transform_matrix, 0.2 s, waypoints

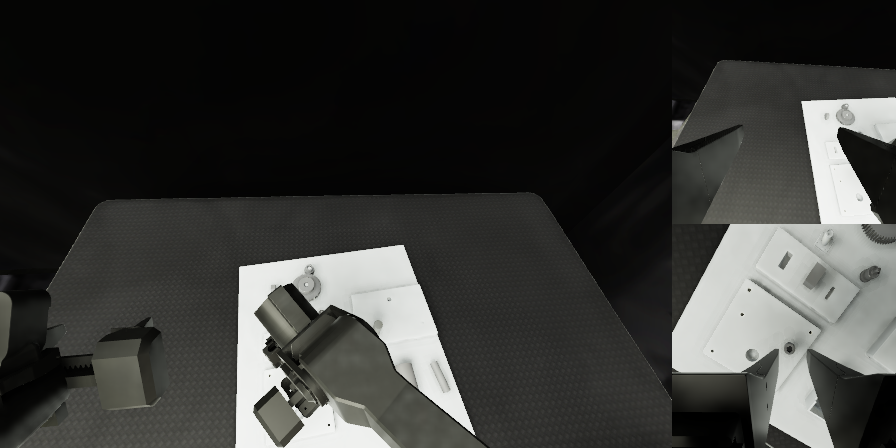R 337 35 68, 13 12 -98, 64 -77 0, 25. L 354 254 277, 75 2 -66, 3 -100 1, 86. Camera 232 25 602, 61 -6 -79, -7 -100 3
right matrix: 0.754 0.643 0.135 0.337 0.633 -0.765 0.115 0.035 0.177 -0.001 -0.984 0.068; gripper: 0.025
left matrix: 0.659 0.028 0.752 0.354 0.024 -1.000 0.016 0.254 0.752 0.007 -0.659 0.277; gripper: 0.086

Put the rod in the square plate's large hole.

right matrix: 0.843 0.521 0.132 0.382 0.514 -0.854 0.086 -0.018 0.157 -0.004 -0.988 0.075
left matrix: 0.658 0.028 0.753 0.354 0.024 -1.000 0.016 0.254 0.753 0.007 -0.658 0.277
